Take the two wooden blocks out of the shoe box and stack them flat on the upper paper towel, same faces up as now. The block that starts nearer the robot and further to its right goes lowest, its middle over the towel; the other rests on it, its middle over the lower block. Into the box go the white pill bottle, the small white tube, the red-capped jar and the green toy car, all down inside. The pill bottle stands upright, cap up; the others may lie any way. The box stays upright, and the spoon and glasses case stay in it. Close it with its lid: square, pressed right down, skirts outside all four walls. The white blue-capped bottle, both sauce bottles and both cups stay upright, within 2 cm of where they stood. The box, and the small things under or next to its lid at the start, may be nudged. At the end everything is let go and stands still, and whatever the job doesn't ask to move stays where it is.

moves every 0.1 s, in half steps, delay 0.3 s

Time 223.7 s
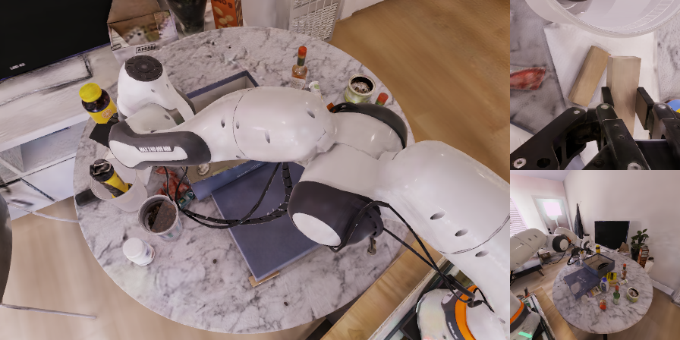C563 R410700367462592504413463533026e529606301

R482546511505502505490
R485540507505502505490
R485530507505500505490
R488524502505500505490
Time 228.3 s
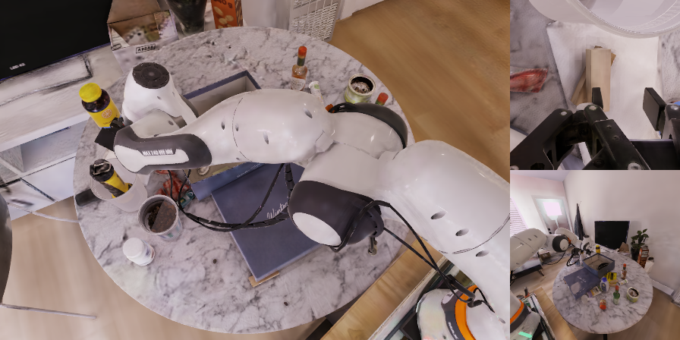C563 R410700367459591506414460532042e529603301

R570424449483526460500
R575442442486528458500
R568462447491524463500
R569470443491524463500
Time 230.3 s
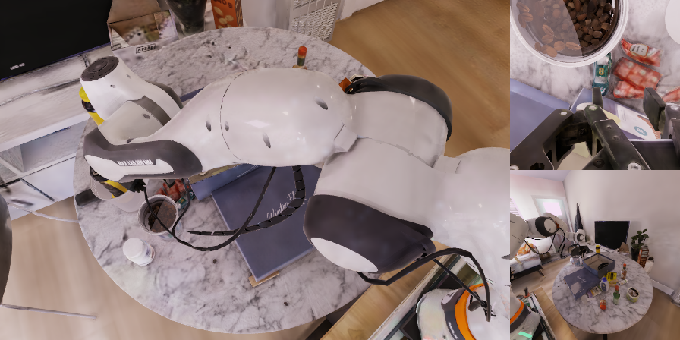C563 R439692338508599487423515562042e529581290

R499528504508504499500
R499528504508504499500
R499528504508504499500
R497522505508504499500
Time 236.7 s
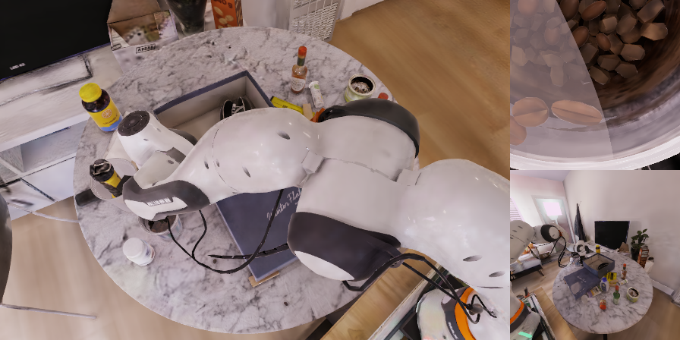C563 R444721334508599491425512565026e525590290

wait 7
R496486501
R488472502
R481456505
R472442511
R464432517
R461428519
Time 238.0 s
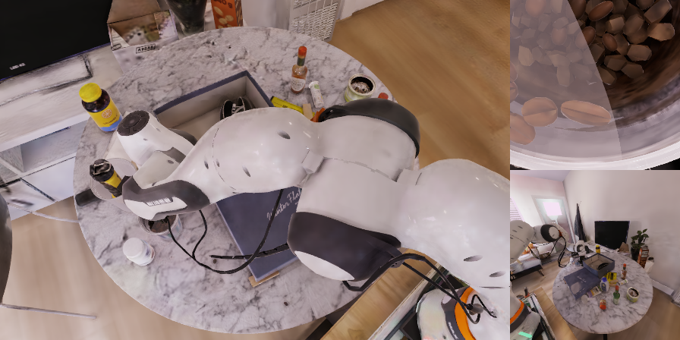C563 R445721334509599490425514565026e526590290

R461428521
R461432521
R461434523
R462434525
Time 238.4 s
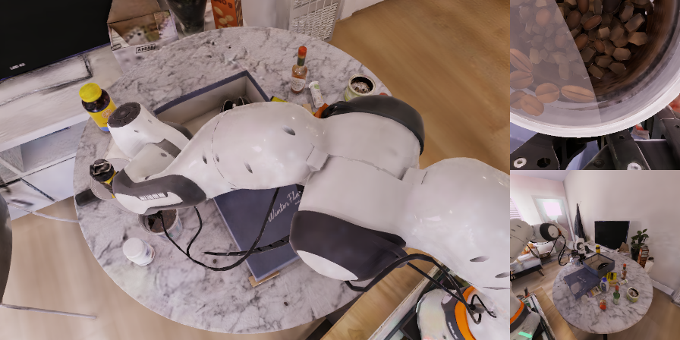C563 R442714334510599489425515564026e526588289

R460430527
R457428530
R451414533
R446404536506502501490
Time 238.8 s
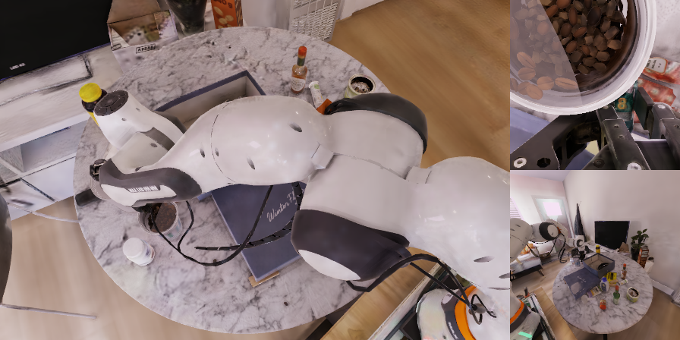C563 R439708334509599488424515564026e526587289

R440398539506502501490
R439396544506504501490
R456392561508510501490
R475392578509514503490
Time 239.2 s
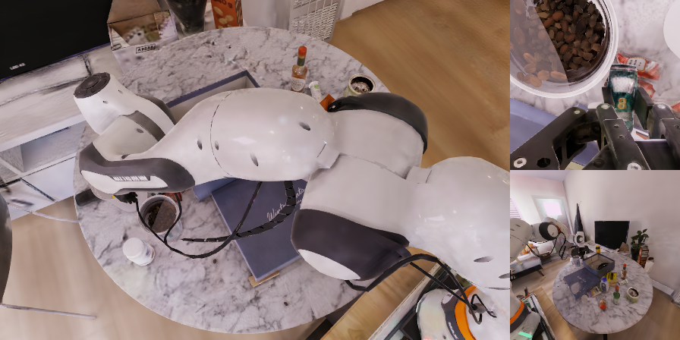C563 R435698335510599488425515564026e526587289

R506422592509516503490
R531450596509516503490
R548474595506516501490
R541484570506512499490
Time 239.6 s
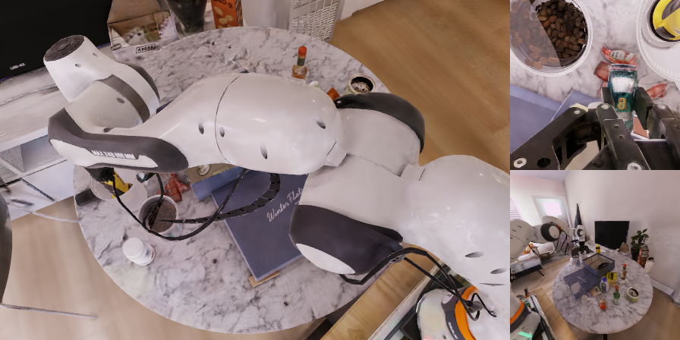C563 R430680341509599487427515566026e527589292

R542488566506510501490
R543492568504508501490
R546494577505510503490
R535492569505506503490
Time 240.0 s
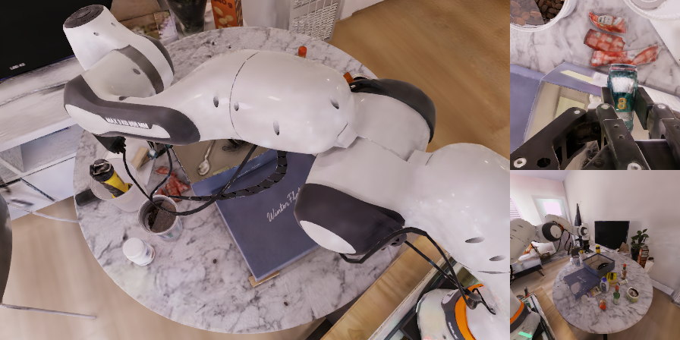C563 R436678352508599488431515571026e529589296

R531498574505506505490
R530504576505508505490
R531510584507508505490
R521510571507506505490
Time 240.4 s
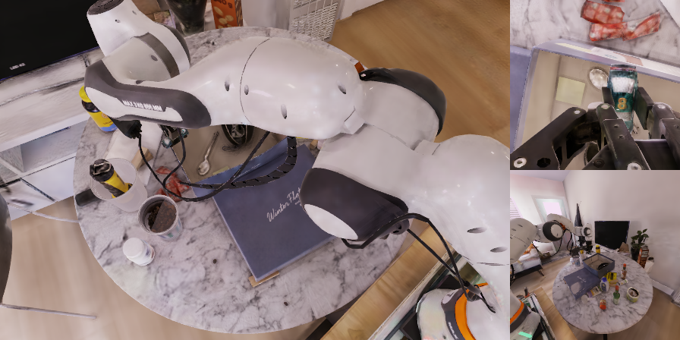C563 R444679361510599487436516575026e531588299

R515530571507506507490
R506546570507506507490
R505560574507508507490
R499548563507504507490
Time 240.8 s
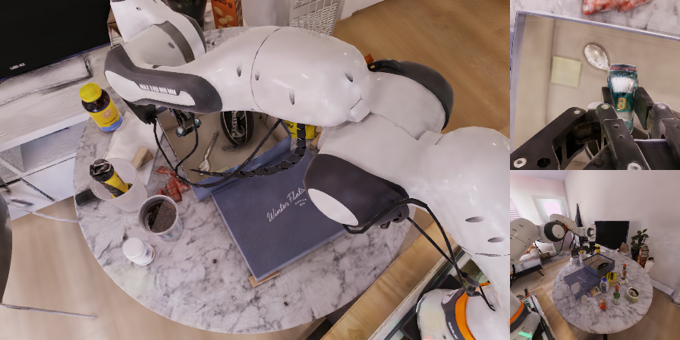C563 R451681371510599486440517578026e534589303

R489558555507504507490
R481566544509502506490
R476578539509502506490
R476564535509502506490
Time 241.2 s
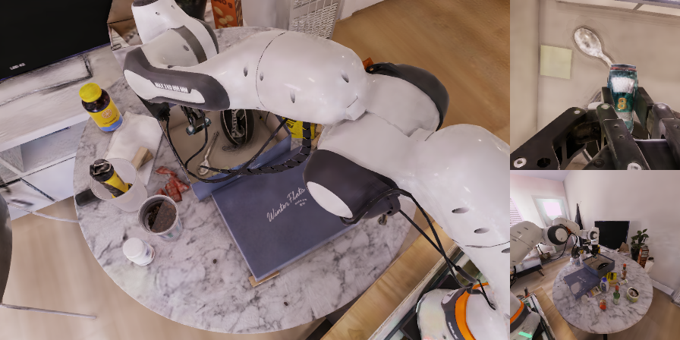C563 R456689377509598485443517581026e535594307

R477568533509502506490
R477562531509502506490
R476558527509502506490
R476542527509500506490
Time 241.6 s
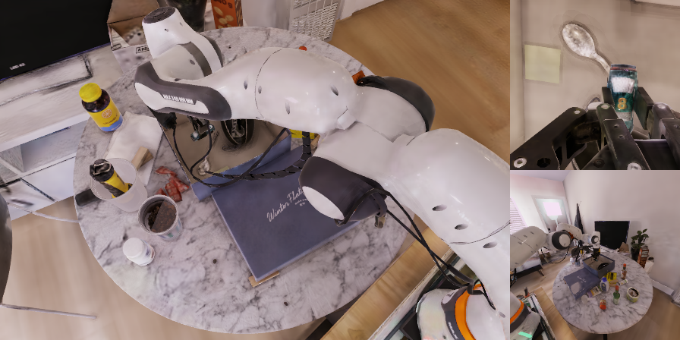C563 R457699378509598485444518581026e535601308

R476534525509500506490
R478528522509502506490
R478524522507502507490
R480520522507502507490
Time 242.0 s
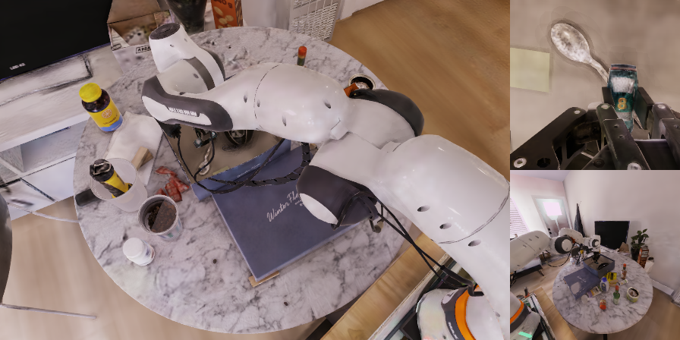C563 R457710379509598485444518581026e535609309

R479516520507502507490e502524502
R483514519507502507490
R483512517507502507490
R486512515509502506490
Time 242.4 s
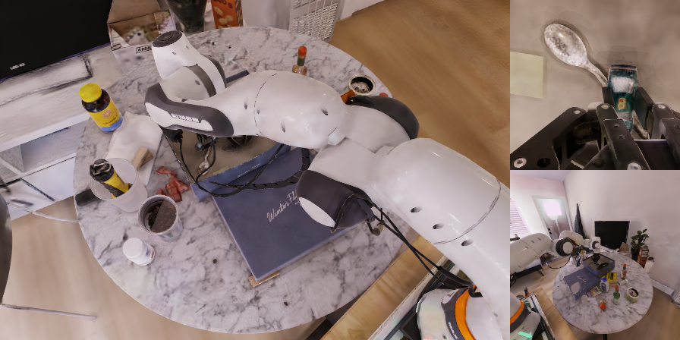C563 R457714379509598485444518581026e535613309

R488510514509502506490e497492496
R490506512507500505490
R490496510507500503490
R487490508505500503490
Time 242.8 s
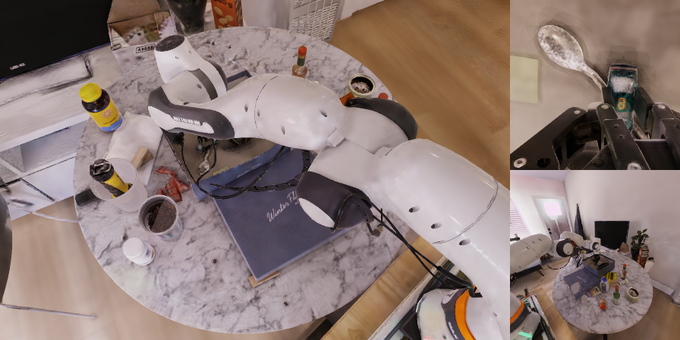C563 R457717379508599485444517581026e535614309

R487490508505500503490
R487490508505500503490
R487490508505500503490
R487490508505500503490
R491490508
R495492505
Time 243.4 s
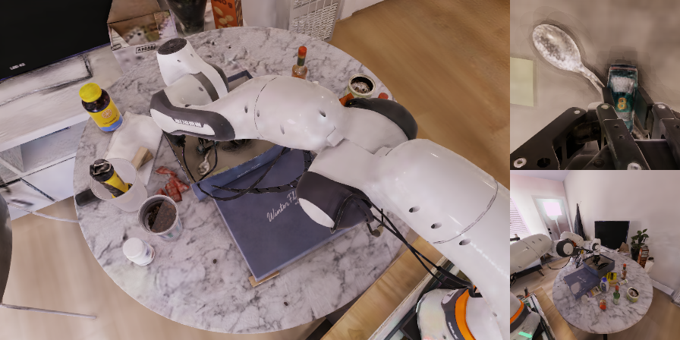C563 R457719379508599486444516582026e535614309

R499494504
hold
hold
R504502501
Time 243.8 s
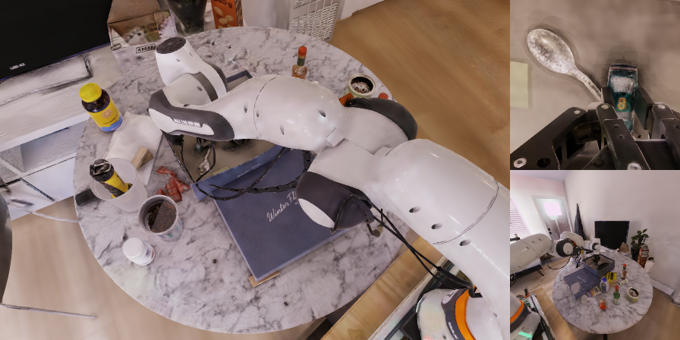C563 R455718380506599488444513582026e535614309

hold
hold
hold
hold
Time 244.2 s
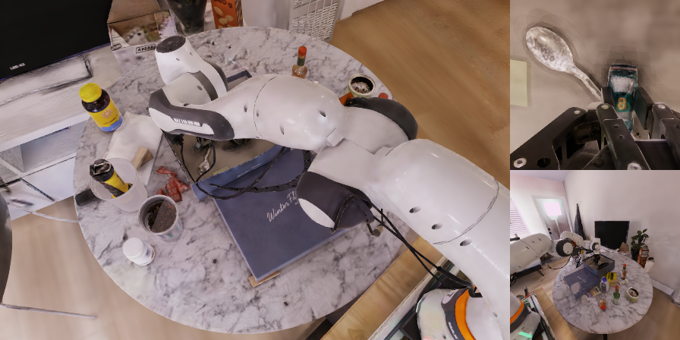C563 R456717380506599488444513582026e535614309

hold
R500500500500500500516
R500500500500500500516
R500500500500500500516
R500500500500500500508
hold
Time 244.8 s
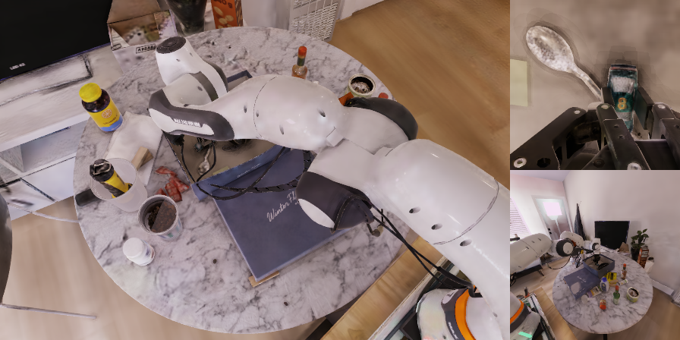C563 R456718380506599488444513582030e535613309

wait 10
R505482493
R512466488
R516442485
R519422482
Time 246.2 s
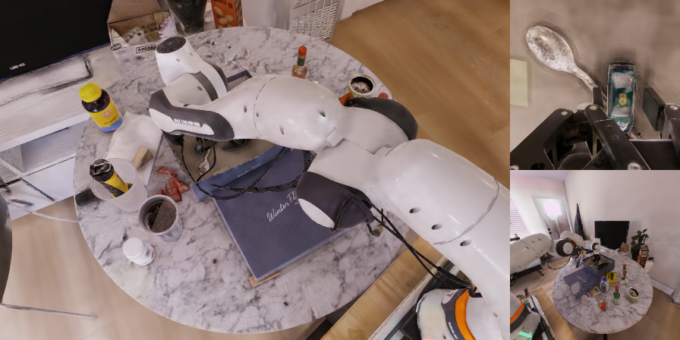C563 R456718380506599488444513582042e535613309

R520394478500492500500
R524376475502484502500
R538364487505468503500
R555358498507454505500
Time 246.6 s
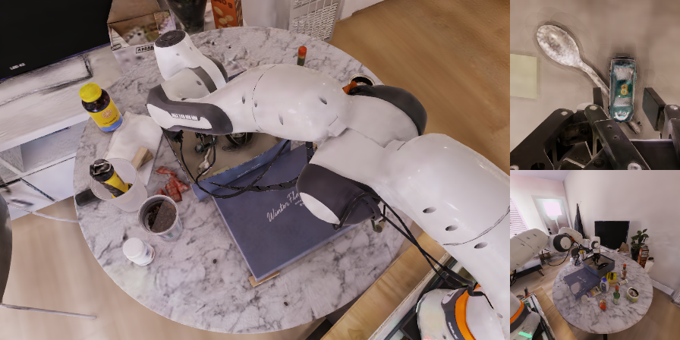C563 R456711380506599489445512582042e534603308

R578390514507454503500
R592422526507458503500
R597452533506462501500
R580476528504470501500
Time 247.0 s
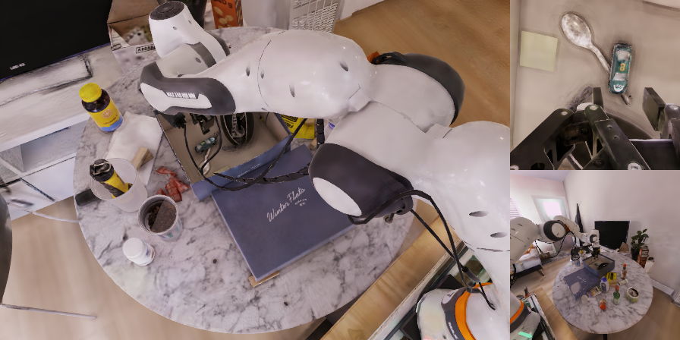C563 R459691380504600493435508575042e537585305

R577486533504472501500
R574490540506472501500
R578492549506470501500
R565490543506474501500
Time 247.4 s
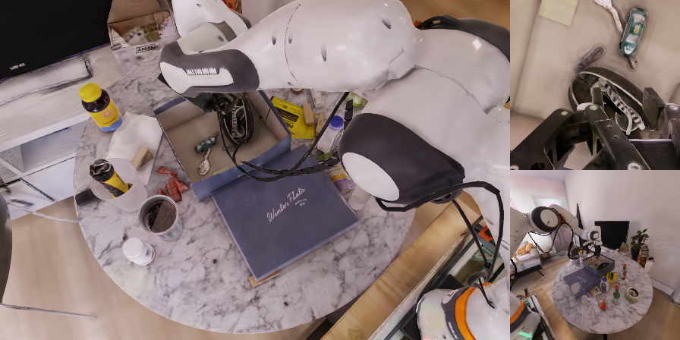C563 R472683385503600495424505565042e543573304

R565490545506472501500
R567488547507472503500
R574488552509470503500
R561488544506474501500
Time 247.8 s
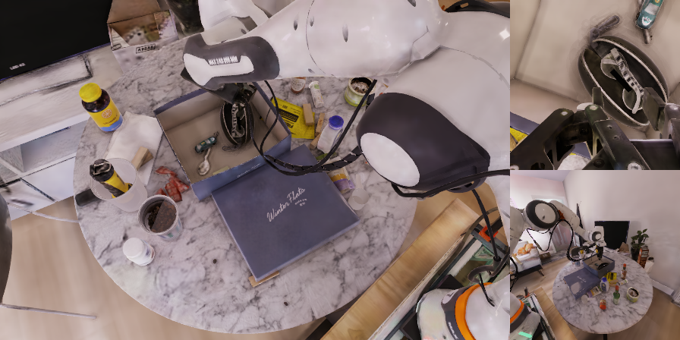C563 R482683390503600497419504558042e547569305

R563488544506474501500
R563488546506472501500
R570488552508468501500
R559488544506474501500
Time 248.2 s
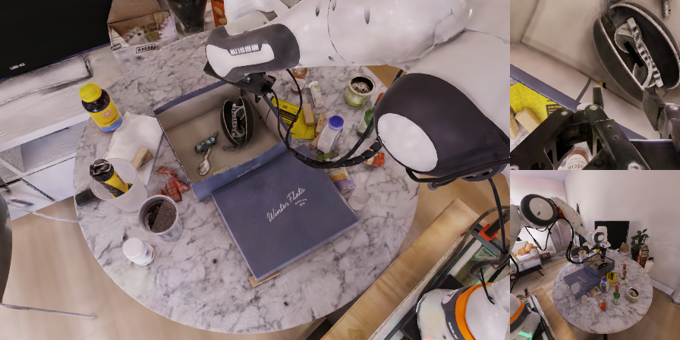C563 R494682397502600500413502549042e552565306

R561488546506472501506
R561486548508472501506
R566486553508468501500
R555488545506474501500
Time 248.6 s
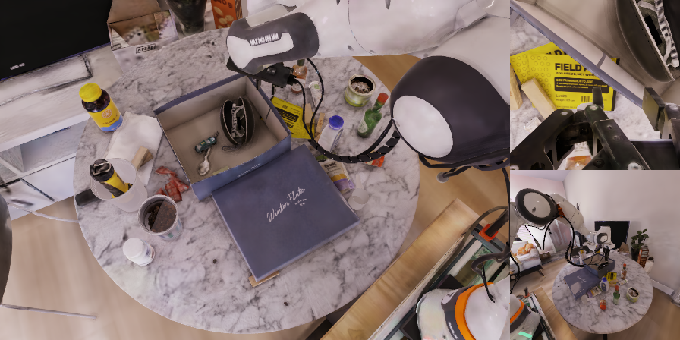C563 R504682403501600502408500540042e556563308

R557488547506474501500
R560488550508472501500
R565488555508468501500
R553488547508472501500
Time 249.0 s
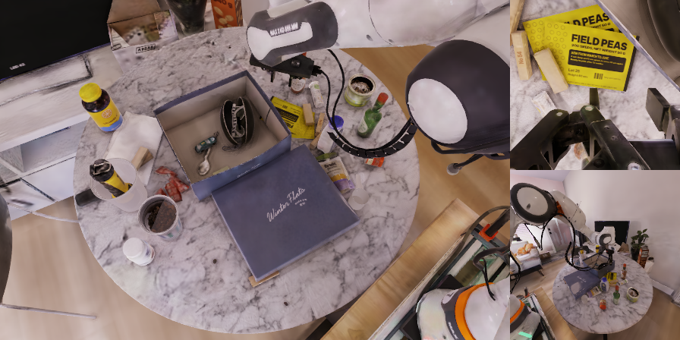C563 R515681409501600505405499531047e561562310

R556492551508472501500
R557494555508470499500
R564496560508468499500
R552496554508474499500
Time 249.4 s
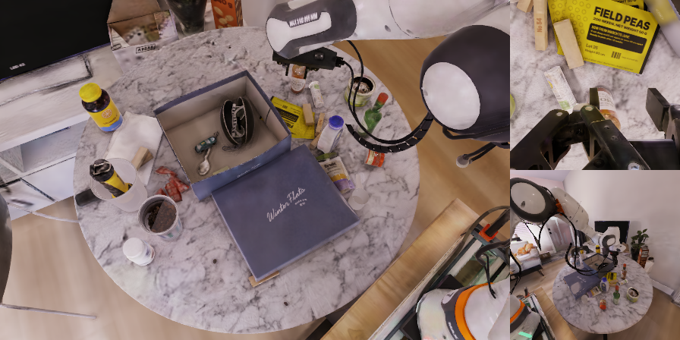C563 R526680415500600508402498521047e565561312

R549516556508468499500
R545536557510464498500
R543550559512460498500
R530546552510468498500
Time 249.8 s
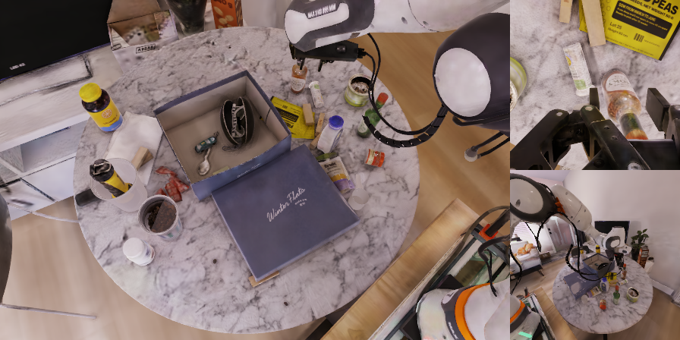C563 R535680420499600510401498512047e569561313

R517550538508472499500
R505548528508476499500
R498546523508478499500
R497542519506480499500
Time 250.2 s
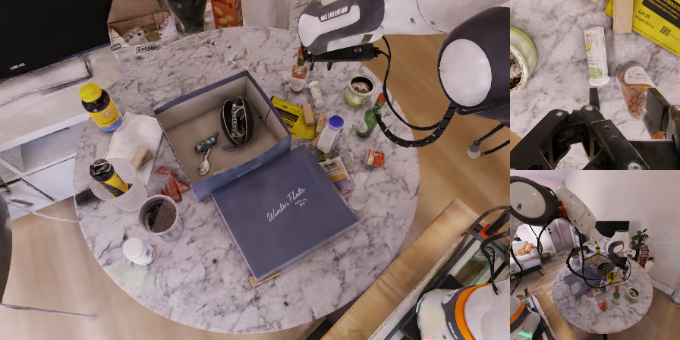C563 R543686425498599513400498497047e572563317

R500536520506482499500
R500530522506484499500
R500526522506484499500
R498524523506486499500
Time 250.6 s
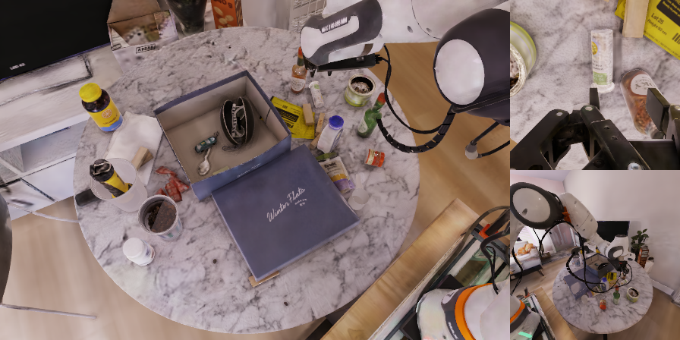C563 R544691425497599515400499491047e573565319

R498524521504486499500
R498524521504486499500
R496518523504488501500
R496512525504490501500
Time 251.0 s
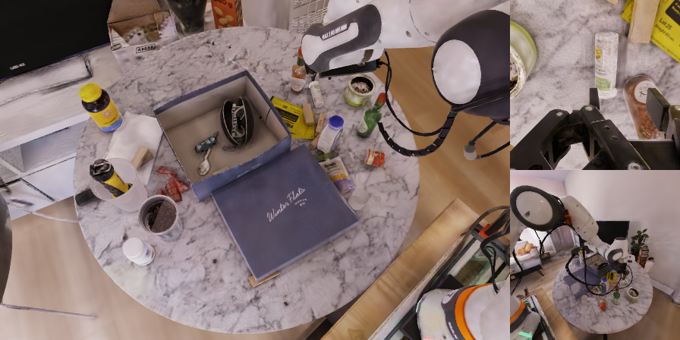C563 R545695425497599516401499486047e573567320

R494508525504490501500
R494506525504492499500
R494504523504492499500
R494504523504492499500
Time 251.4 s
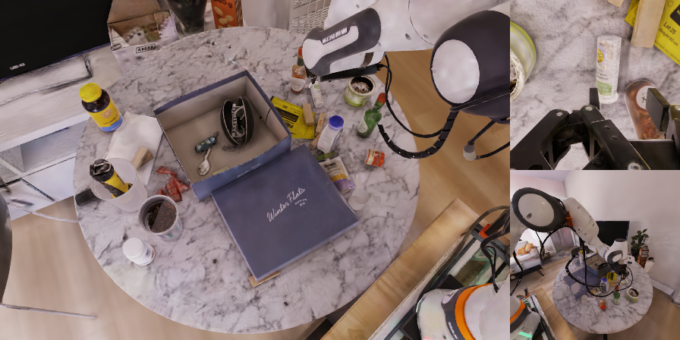C563 R546697425497599516401499484047e573568321

R494506521502494500500
R496504521
R497504517
R498502511
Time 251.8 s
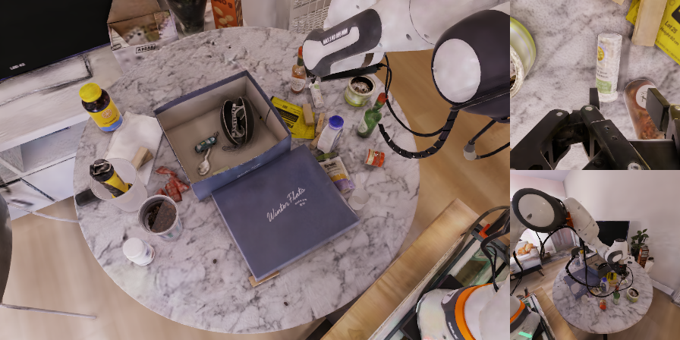C563 R545697425497599517402500483047e574568321

R498502502
hold
R499498494
R501498494
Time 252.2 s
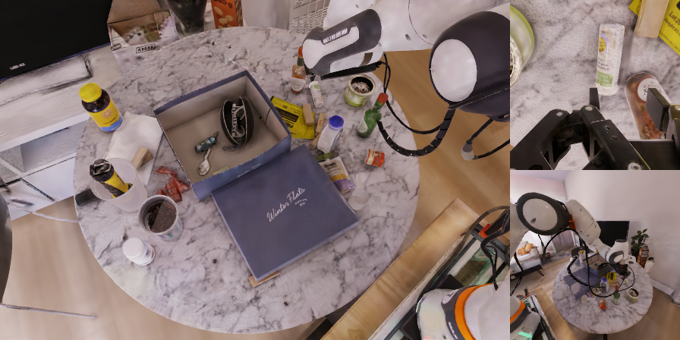C563 R545698428496598518402500481047e574570322

R501498494
R501498494
R501496496
R501496496
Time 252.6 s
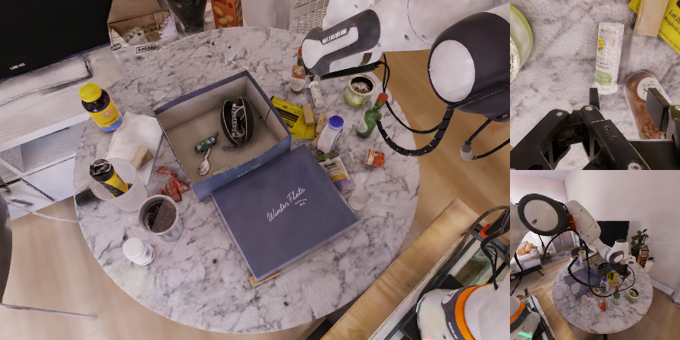C563 R545698428496598518402500481047e574570323

R502496498
R502496498
R500496498
R500496498
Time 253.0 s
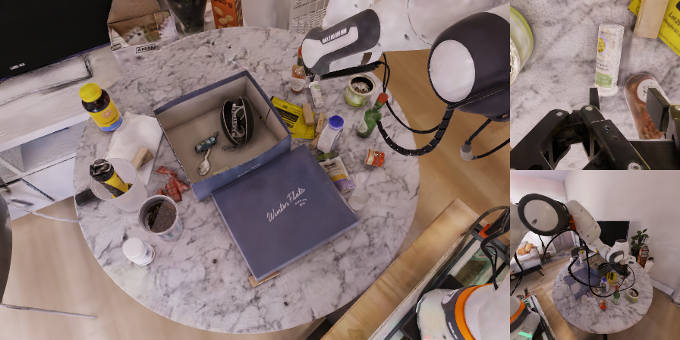C563 R545699428496598517402500481047e574570323

R500496498
R500496498
hold
hold
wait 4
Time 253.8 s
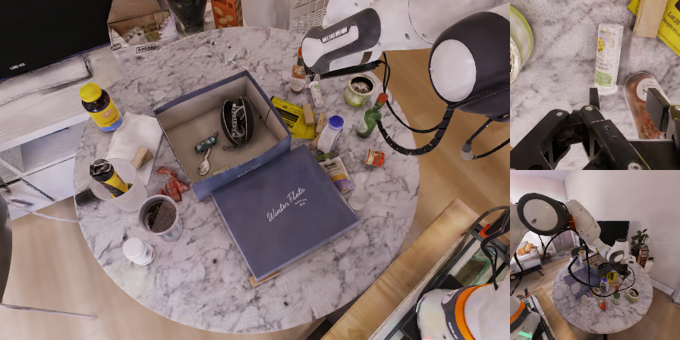C563 R545698428496598517402500481047e574570323

hold
R508530501
R513560502
R513568506
R510580510
R504580520507500503500
R500562524507500503500
R497558529507500505500
R495550529507500505500
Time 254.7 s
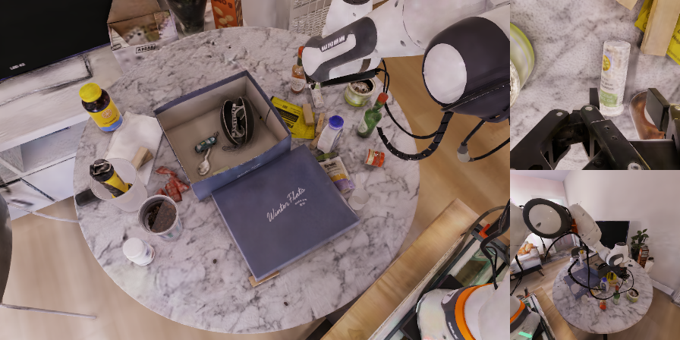C563 R546704425498599514402500481047e574572324

R495546529507500505500
R494542525507500505500
R494538523507500505500
R494536521507500505500
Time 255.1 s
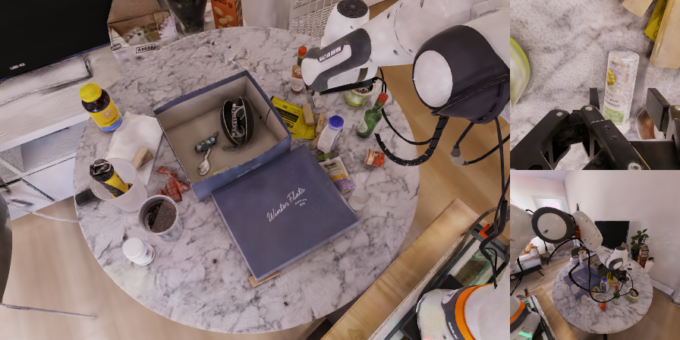C563 R547713425498599515402501481047e573577326

R493534519505500505500
R493534518505500505500
R493532518505500505500
R493528518507500505500
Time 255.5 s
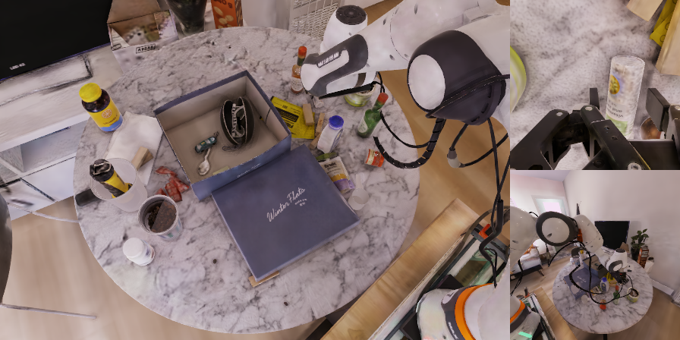C563 R547716425498599515402501481047e573580328

R493522519507500505500
R491518520507500505500
R491514520505500505500
R491514520505500505500
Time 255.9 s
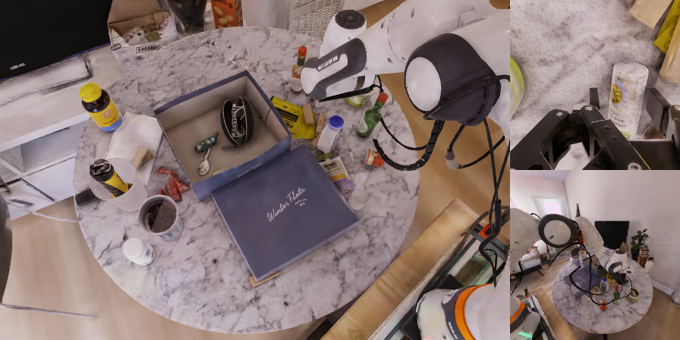C563 R547719425498599515402501481047e572581328

R491514520505500505500
R493514516505500503500
R496512511
R499506506
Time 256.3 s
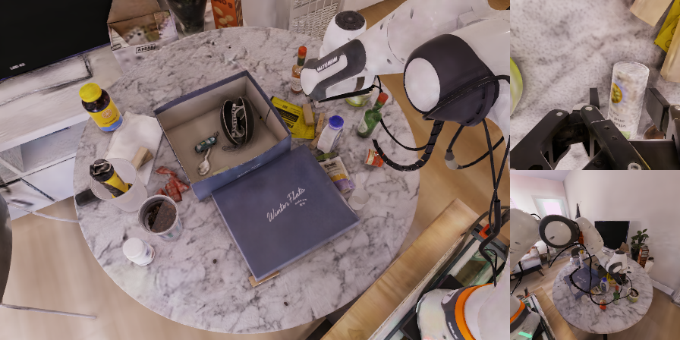C563 R547719425498599516402501481047e572582328

R499500504
hold
R500496500
R501496496
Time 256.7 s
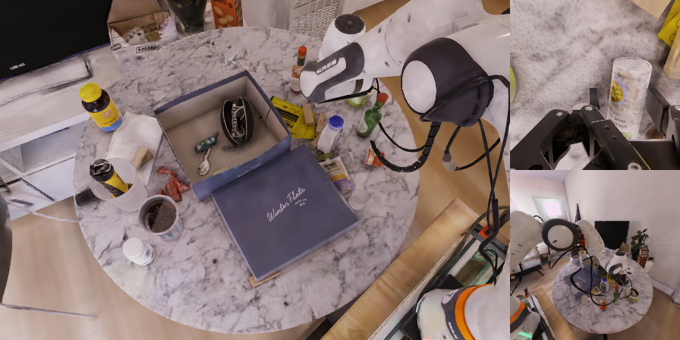C563 R546721427497598518402500481047e573584329

R501498496
R501498496
R501498496
R501498496
R501498496
R501498496
R501498496
R501498496
R501498496
R501498496
R501498496
R501498496
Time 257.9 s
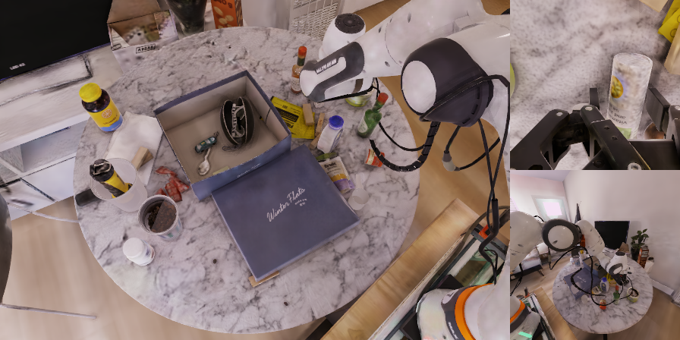C563 R546721428496598518402500481047e573585329

R501498496498500500460
R501498496498500500460
R501498496498500500460
R502498498500500500467
R500498498500500500471
R500498498500500500471
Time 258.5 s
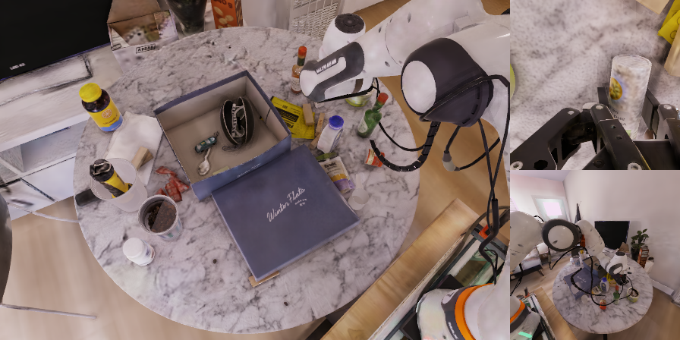C563 R546721428496598518402500481031e573584329

R500498500500500500471
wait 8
R506472487
R512444474
R515406473
R520376476
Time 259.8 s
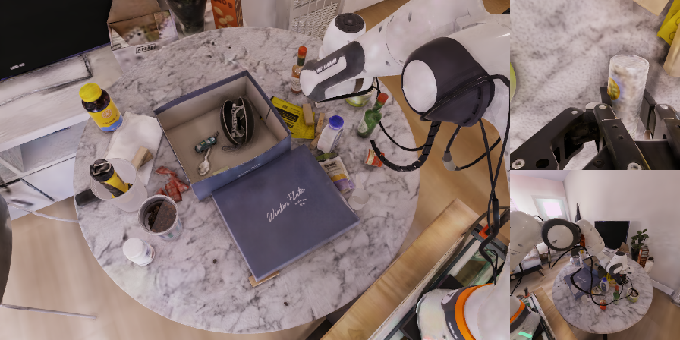C563 R546721427496598517402500481029e573583329

R519352480
R516340485
R512334490
R509334492
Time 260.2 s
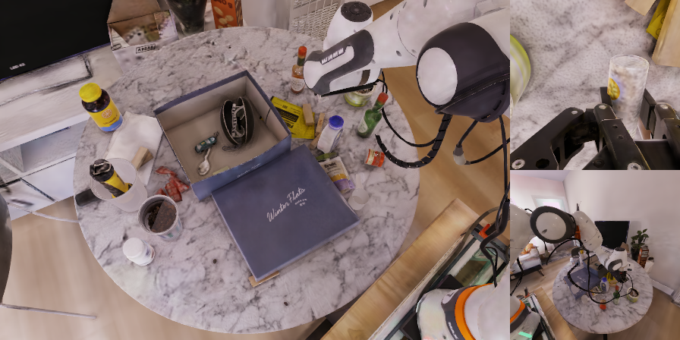C563 R547712426496598518402500481029e574576326

R507338493500498498490
R505342493498494498490
R477366472497492496490
R449388454497490494490
